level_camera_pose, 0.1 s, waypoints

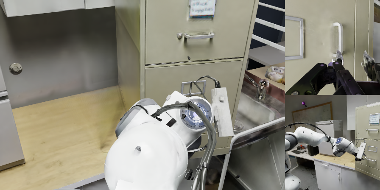R 165 559 780, 14 61 78, 11 77 -63, 40. Camera 835, 0 51 86, 100 0 0
R541640445514561578511577437040

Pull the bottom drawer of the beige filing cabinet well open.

R545645457516562577512576436029
